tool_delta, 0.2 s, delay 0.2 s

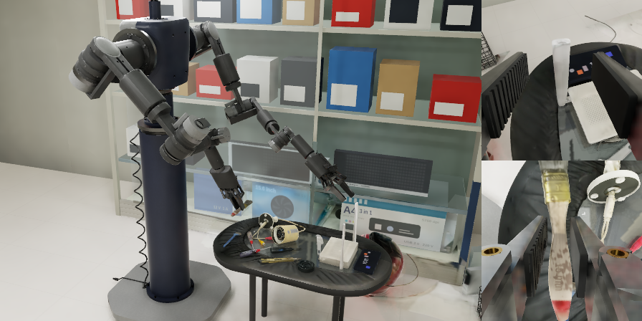R -6 842 1781, 37 90 23, 83 -21 -52, 17. L 392 754 1678, 60 57 -56, -68 1 -73, 49. Camera 947, 0 34 94, 100 0 0

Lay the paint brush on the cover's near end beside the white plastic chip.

R492496518500500500486 L500500500500500500502
